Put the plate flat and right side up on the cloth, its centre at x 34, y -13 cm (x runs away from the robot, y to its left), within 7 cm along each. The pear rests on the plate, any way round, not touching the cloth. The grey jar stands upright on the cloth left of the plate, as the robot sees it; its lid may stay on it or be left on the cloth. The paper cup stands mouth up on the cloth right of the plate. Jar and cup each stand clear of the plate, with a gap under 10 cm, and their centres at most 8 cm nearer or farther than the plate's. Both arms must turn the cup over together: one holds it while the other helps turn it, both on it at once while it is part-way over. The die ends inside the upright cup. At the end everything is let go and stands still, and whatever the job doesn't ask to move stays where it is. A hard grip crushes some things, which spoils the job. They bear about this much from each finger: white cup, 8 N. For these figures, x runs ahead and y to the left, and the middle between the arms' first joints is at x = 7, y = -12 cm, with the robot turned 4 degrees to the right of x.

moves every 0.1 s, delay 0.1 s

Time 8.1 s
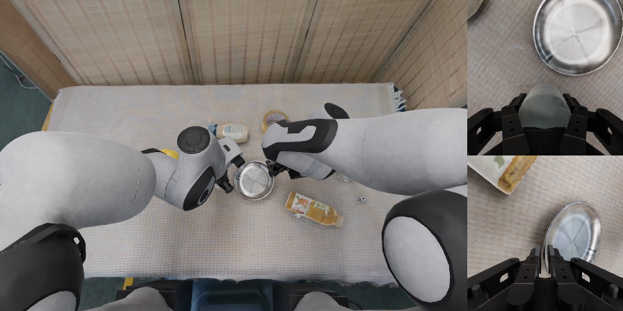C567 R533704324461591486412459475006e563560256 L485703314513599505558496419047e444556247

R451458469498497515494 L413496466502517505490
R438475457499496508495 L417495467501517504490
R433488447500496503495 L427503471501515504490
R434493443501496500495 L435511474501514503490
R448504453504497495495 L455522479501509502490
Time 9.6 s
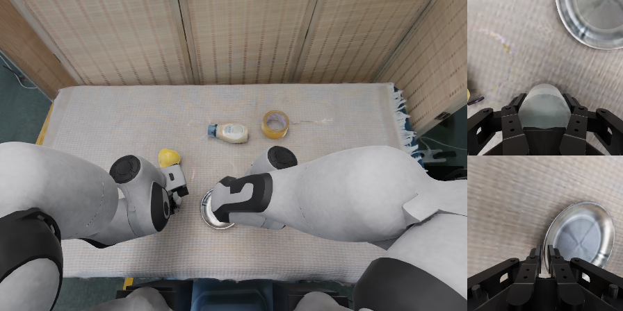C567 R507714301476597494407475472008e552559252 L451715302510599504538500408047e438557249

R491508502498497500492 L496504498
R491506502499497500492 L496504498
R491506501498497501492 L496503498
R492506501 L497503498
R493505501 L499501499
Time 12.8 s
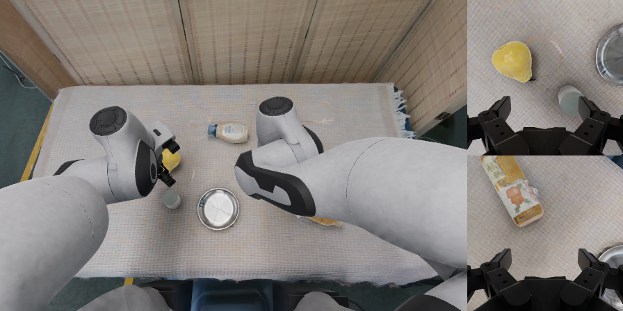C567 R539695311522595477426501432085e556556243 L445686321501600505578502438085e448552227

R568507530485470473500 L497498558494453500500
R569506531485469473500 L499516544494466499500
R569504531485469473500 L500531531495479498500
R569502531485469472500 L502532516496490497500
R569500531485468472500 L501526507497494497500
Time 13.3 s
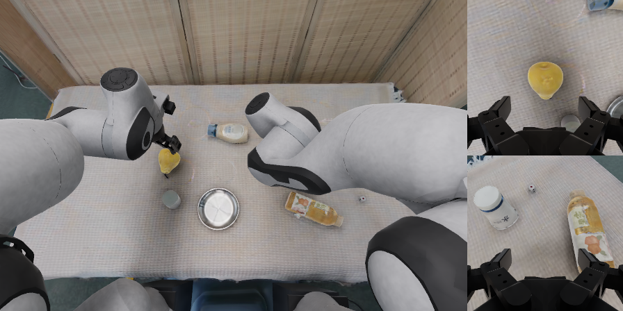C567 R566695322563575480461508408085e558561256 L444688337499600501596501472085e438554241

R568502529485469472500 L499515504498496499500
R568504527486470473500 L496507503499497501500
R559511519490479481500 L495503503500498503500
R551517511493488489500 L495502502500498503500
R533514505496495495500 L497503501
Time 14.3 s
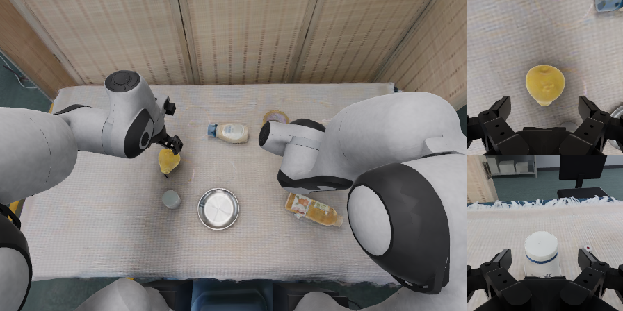C567 R594698330586550497496501400085e559567267 L444692338500600500597500475085e432556247

R502502503
R502502502
R502502501
R502502500
R502502500
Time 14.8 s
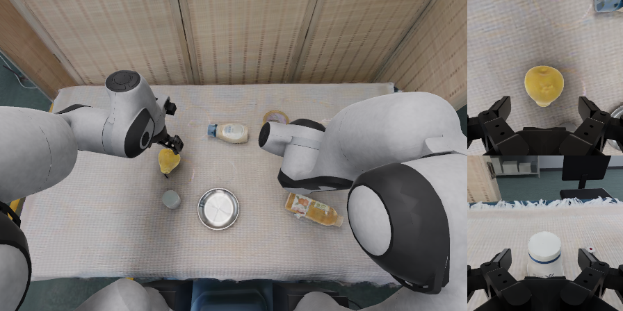C567 R594698331587550498498500400085e559568267 L444692338500600500597500475085e432556247

R502502500
hold
hold
hold
hold
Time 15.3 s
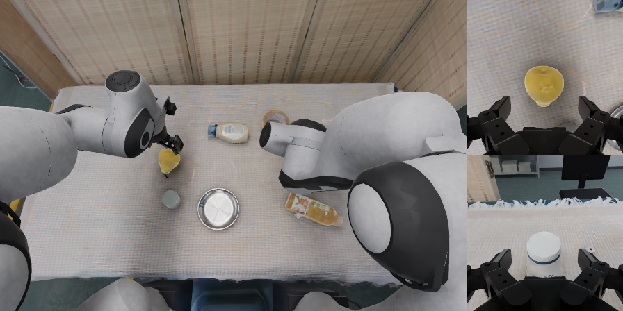C567 R595698331586550498497500400085e560568268 L444692338500600500597500475085e431557248

hold
R510505501 L499512500
R520511501 L499524500
R529517499 L500539500
R533520498 L504550501
R527518497 L506553501500499496500
R518514498 L507551501500499496500
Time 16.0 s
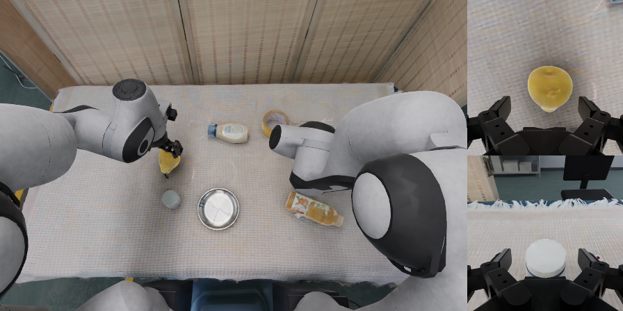C567 R605703331586550498498498400085e562570269 L442702337497600500597503474085e427560254

R510509500 L507538503500499497500
R505505501 L506526506
R502503502 L505515508
R502503501 L503508508
R502502501 L503504507
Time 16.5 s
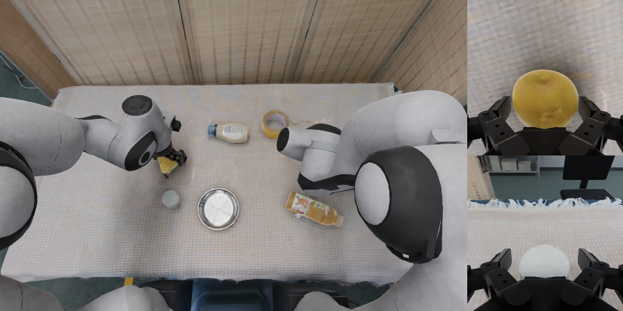C567 R608705331586550497498498400085e564571271 L443714336499600498597500474085e422566264

R501502500 L502503506
L503502505
L503502505
L503502505
L503501505
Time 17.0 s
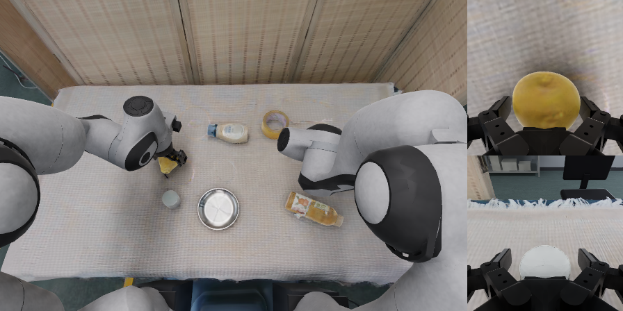C567 R608705331586550497498498400085e564571272 L443715336499600498597501474085e422566264

L503501505
L503501506
L503501505
L502501503
L501501502
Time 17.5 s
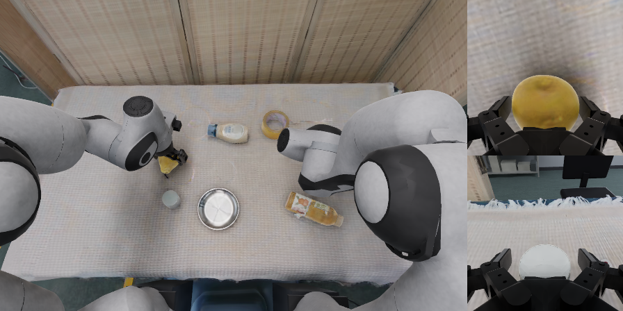C567 R608706331586550498497500400085e564571272 L444715338500600500597500475085e422567265

hold
hold
hold
hold
R500499500500500500467 L500499499500500500460
R500499500500500500467 L500499499500500500460
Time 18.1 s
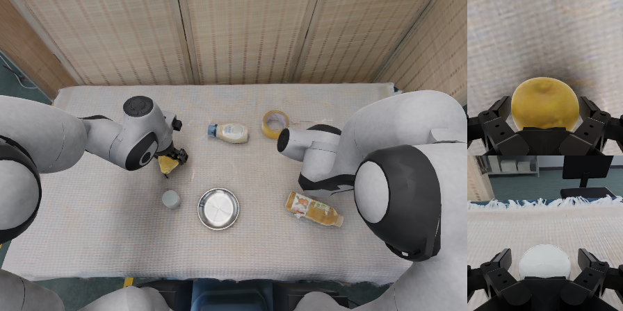C567 R608706331586550498497500400082e564572272 L444715338500600500597500475084e422567265

R500500500500500500470 L500499499500500500460
R500500500500500500485 L500499499500500500460
L500499499500500500460
L500499499500500500460
L500499499500500500460
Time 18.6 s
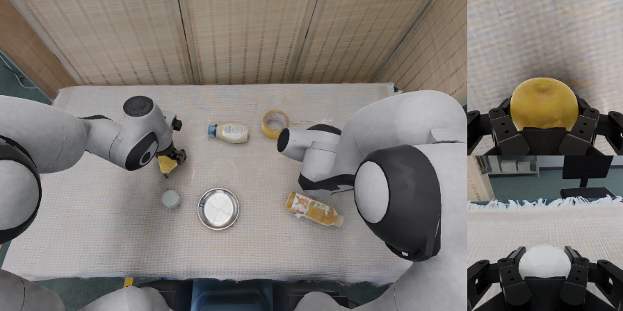C567 R608706331586550498497500400051e564571271 L444715338500600500597500475066e422566265

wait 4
R499487500 L500487499
R499474500 L500474499
R492460498500500504500 L503456495
R485448495500500508500 L504440490
R470449488500501520500 L515441473
R458455481501501531500 L524448456500503503490
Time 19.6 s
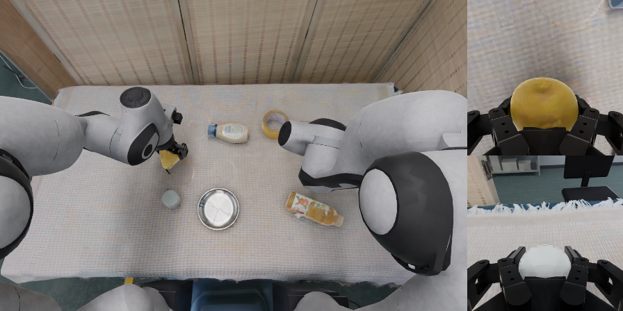C567 R605698334583556498496502400051e564566264 L448703340503600501597497477066e426562258

R449462475502501539500 L535467441499503504490
R447467472503501541500 L539482432499503504490
R446472470503501541500 L539492431499502504490
R444476470503500541500 L540496434500502503490
R443479471504500541500 L540496438501502503490
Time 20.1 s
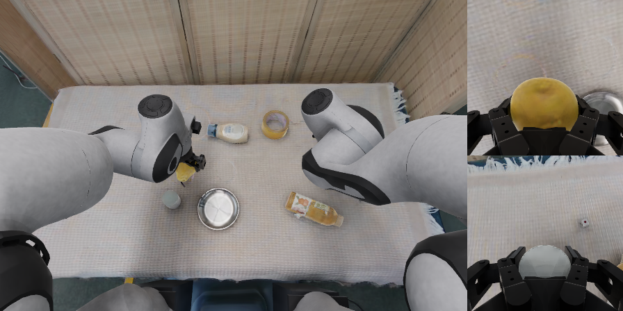C567 R585688330543590498492501400051e564555243 L467696320503600498597497476066e442554240

R442480473504500541500 L540496441502502503490
R444480474505500541500 L538500443503502503490
R444480475505500540500 L537504446503501503490
R442480477506500540500 L526518457503500503490
R439480477506500541500 L517531467502499502490
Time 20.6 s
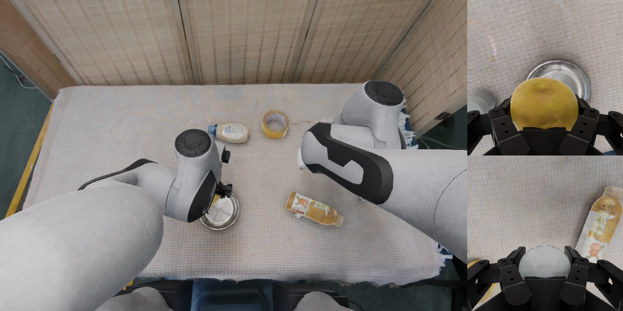C567 R564682325489599502488500401051e563552229 L486697300501600499596498474066e451553231

R443481477505499538500 L505539481
R448481478504499534500 L501545489
R464486482503499523500 L504540493496498495490e457516582
R476489486503499513500 L506536493494498493490e464518572
R484492488503498507500 L507529493494498494490
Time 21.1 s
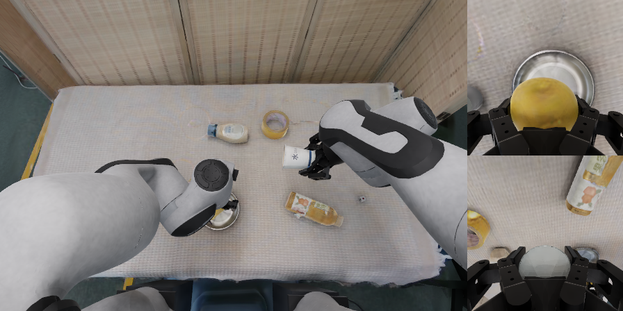C567 R550678321455589505486499401051e565551224 L486708297497600504596504474066e446555241

R486492489502498505500 L508520496495499496490
R487493489502498505500 L507511499
R488493489502498505500 L506506502
R491493490502499504500 L504503502
R494495493 L503502502
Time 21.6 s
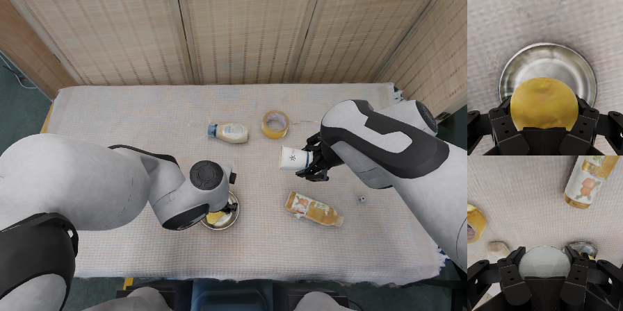C567 R547677319451587505488499401051e565551223 L487713295500600500597500475066e441558252

R497497496 L502502501
R499499499 L502502501
L502502501
R501502502 L502502501
R501502502 L502502501
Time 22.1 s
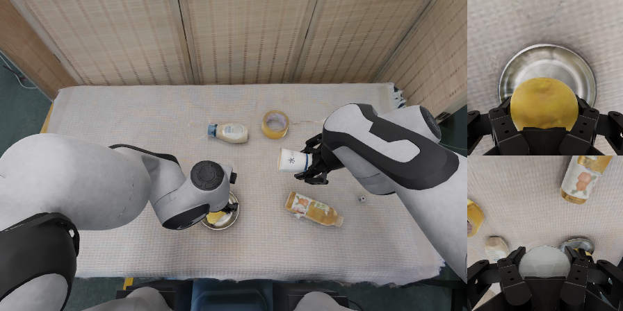C567 R546676318450586506488500401051e565551220 L487713296500600501597500475066e441558253

R501502502 L502502500
R501502502 L501502500
R501502502
R501502502
R501502502
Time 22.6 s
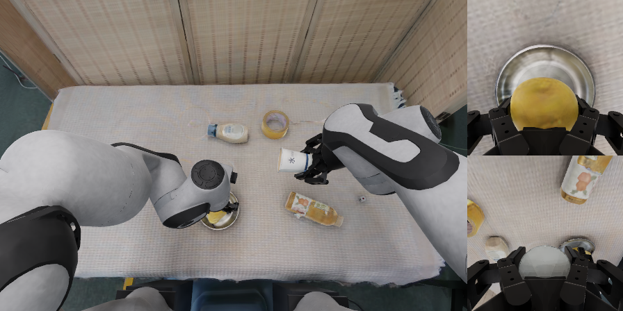C567 R546676318450586506488500401051e565551220 L488714296501600500597499475066e441559254

R501502502
R500502502
R500502502 L499499500500500501519
R500502502 L499499500500500501519
R500501502 L499499500500500501519
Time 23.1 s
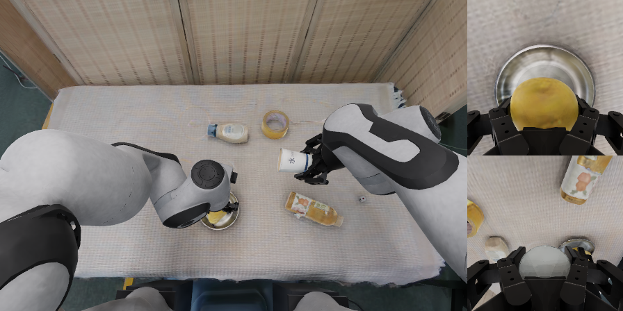C567 R547676318450586506488500401051e565551220 L488714296501600500597499475071e441559254

R500501503 L499499500500500501515
R500500503 L499486500
R500499502 L499472500
L500450501
L493433505503502503500
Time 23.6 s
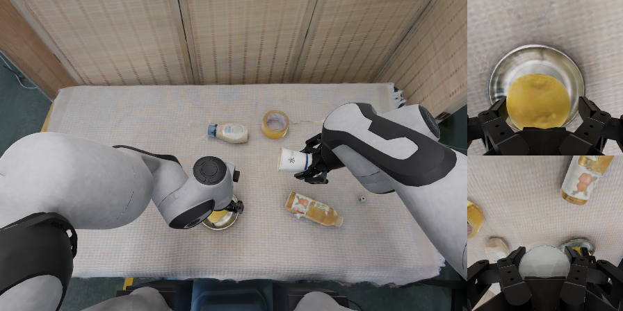C567 R547676318450586506488500401051e565551221 L493710295505600495597494477085e443557248

L490434506504502496500e557484368
L496434507503501487500e543489381
L510437510502500473500e522493408
L521441513500500461500e503495438
L528449516499499454500e489497472
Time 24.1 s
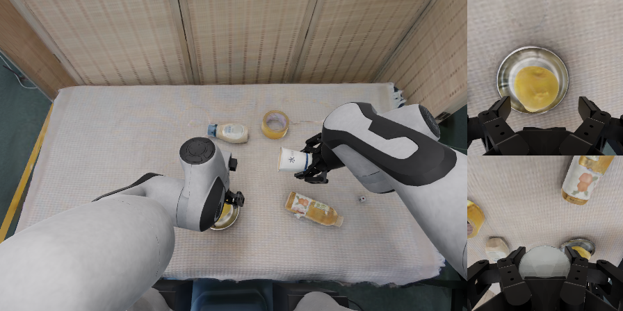C567 R547676318450586506488500401051e565551221 L494694296518598492596480480085e452552227

L529459518497498451500
L526469520496497453500
L525476519495496455500
L528480520495496456500
L529483521495496456500
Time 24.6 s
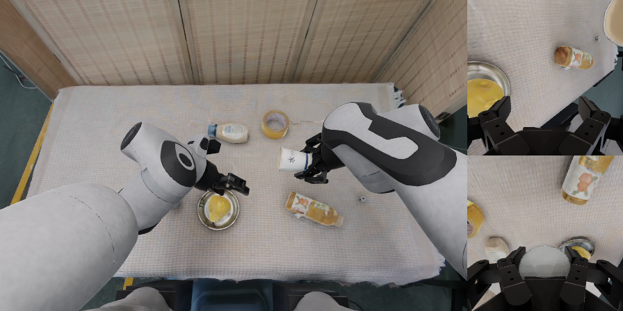C567 R547676318450586506488500401051e565551221 L505678300571569486568428487085e447552227

L529484524495495456500
L528485526495494456500
L528487526494493456500
L529488525495493456500
L535492523497493466500
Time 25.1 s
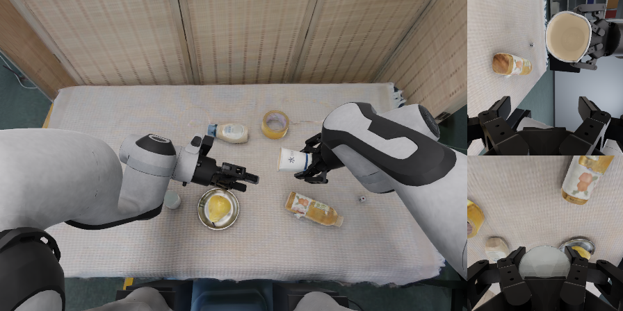C567 R546676318450586506488500401051e565551221 L517670303596520482520402500085e440557248

L542494521500493476500
L545497517502493487500
L547496511504495493500
L534496507505496497500
L519499508506495500500
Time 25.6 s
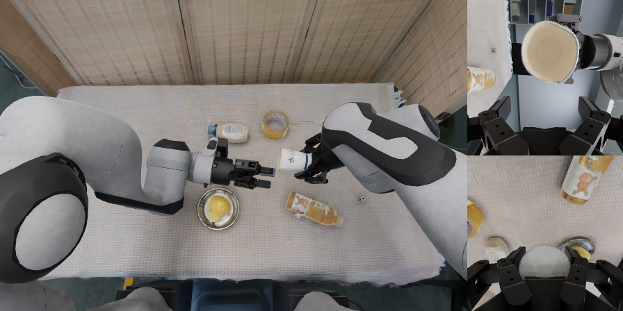C567 R546676318450586506488500401051e565551221 L532668305599499484499400505085e438564264

L506502510505494501500
L500503512505494501500
L499503511505494500500
L499503511505494500500
L499502509504495500500
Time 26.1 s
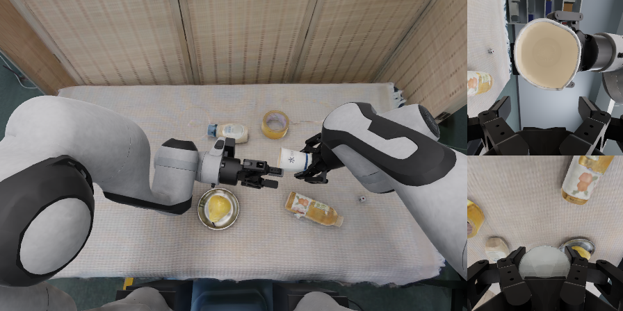C567 R546676318450586506488500401051e565551221 L534668307599499485500400503085e439565264

L499502505503497500500
hold
hold
hold
L500501498
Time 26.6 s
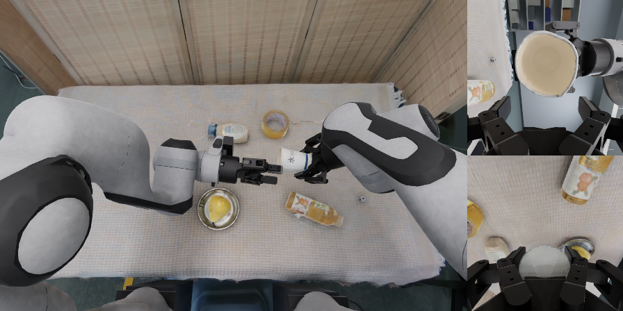C567 R546676318450586506488500401051e565551221 L533668308599500488500400500085e439565264

L500501498
L499501498
L499501498
hold
hold
hold
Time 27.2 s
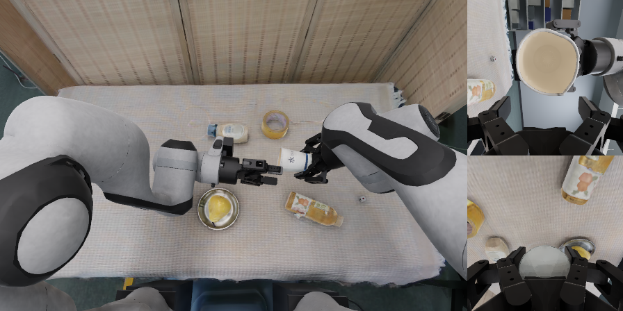C567 R546676318450586506488500401051e565551221 L533668308599500488500400500085e439565265

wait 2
L505501506
L511502513
L517503519
L522503525
L526502527
L528501527
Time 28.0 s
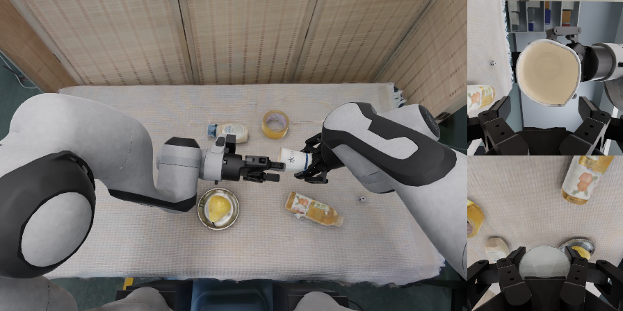C567 R547676318450586506488500401051e565551221 L537669312599500489500400499085e439566267

L523499524
L518498521
L511498516497501501500
L507498512497501501500
L505499508497501502500
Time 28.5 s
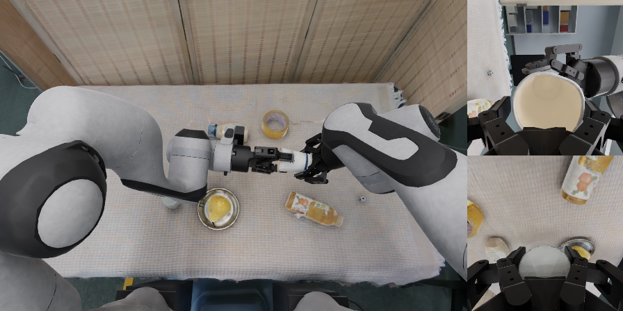C567 R547676318450586506488500401051e565551221 L541668318599499489498400498085e440569271

L505499506497501502500
L505499505497501502500
L505499505497501502500
L505499505
L503499503
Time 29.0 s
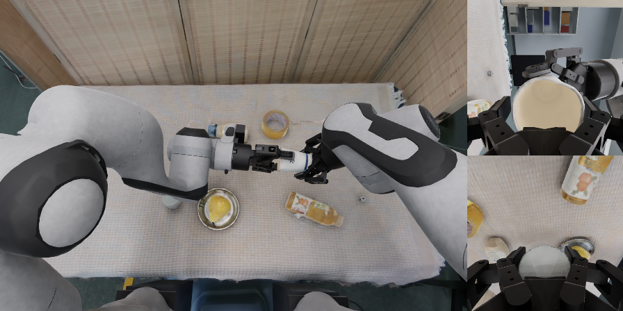C567 R547676318450586506488500401051e565551221 L542668319599500489500400500085e440569271

L501500502
hold
L498502500
L498502499
L498501498
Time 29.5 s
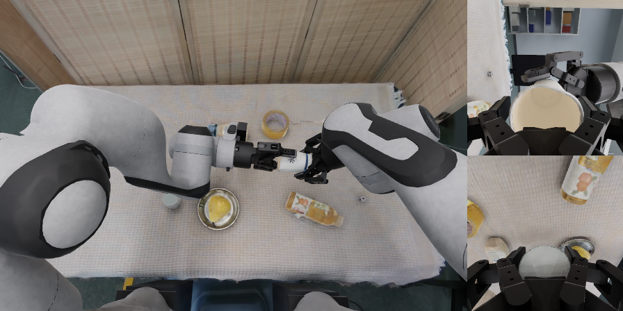C567 R547676318450586506488500401051e565551221 L543668320599500489500400501085e441569271

L499500498
L499500498
L499500498
L499500498
L499500498
L499500498500501499481
L499500498500501499481
L499500498500501499482
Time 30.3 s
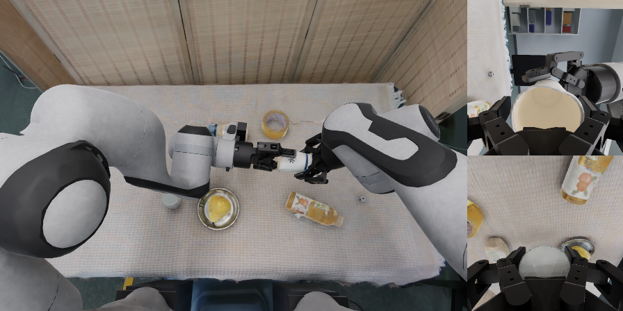C567 R547676318450586506488500401051e565551221 L543668319599500489500400501071e441569271

L500499499500501499495
R501501503501500502500 L499500498501500502500
R500501505501500504500 L499500497501500505500
R498501506502500511500 L499500496502500511500
R496502507503500517500 L499500495503500517500
R495504508504499523500 L499499495504500525500
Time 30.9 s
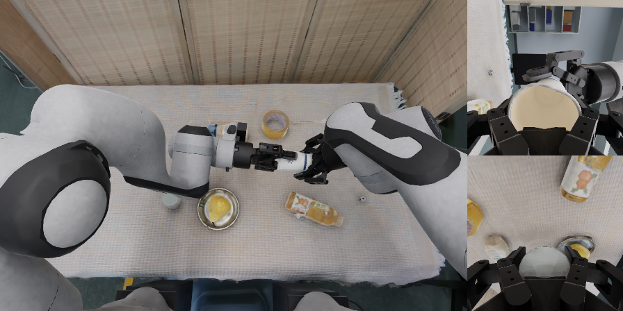C567 R546676318445583507487500401051e566551222 L543668319599503487503400500066e442568268

R493505508504499527500 L499499495505499532500
R490504509504498530500 L497499496505498535500
R487503510505497532500 L495498497506497537500
R485502511505496532500 L494499498506496536500
R485502511506496532500 L494500499506496535500
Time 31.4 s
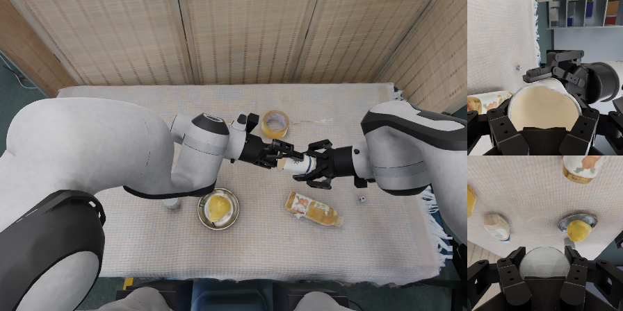C567 R544676317419558511485499401051e568553233 L544668319591540486540408495066e447560255

R486502511505497529500 L494502498506496531500
R489503511505498526500 L495502499505496527500
R492503511505498520534 L496503499504497520500
R495503512504499515534 L497502500503497515500
R497503512503499509531 L497501500502497509500
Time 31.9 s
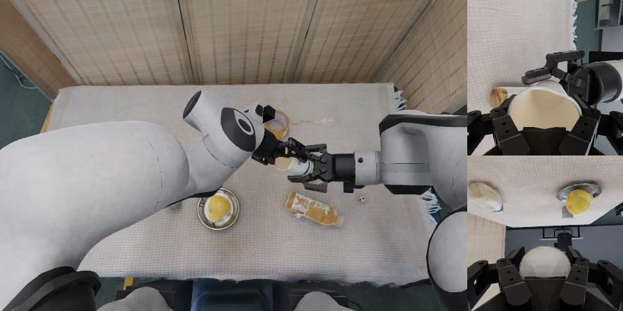C567 R540675317405530511488498401066e571557247 L543668318573567489566426491066e450556245

R501506512503500504519 L498499501502497506500
R516504510502501502506 L498497501502497503500
R529502507 L499496500502498502500
R552499503 L499496500501498502500
R570499497 L499496499501498502500
